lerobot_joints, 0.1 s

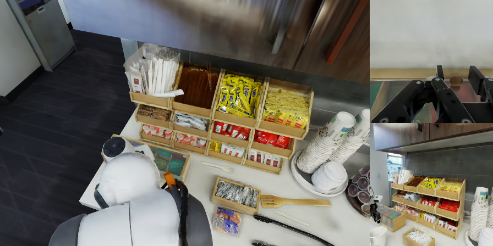R joints 32 26 3 -124 -27 160 55, 500 349 41, 23 2 -97, -5 100 1, 40. Camera 128 22 947, 60 22 -77, 35 -94 1
{"j1.pos": 31.5, "j2.pos": 25.8, "j3.pos": 3.0, "j4.pos": -124.2, "j5.pos": -27.0, "j6.pos": 160.2, "j7.pos": 55.4, "grip.pos": 45}

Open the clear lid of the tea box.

{"j1.pos": 32.1, "j2.pos": 25.7, "j3.pos": 2.4, "j4.pos": -124.3, "j5.pos": -28.1, "j6.pos": 160.5, "j7.pos": 56.3, "grip.pos": 0}
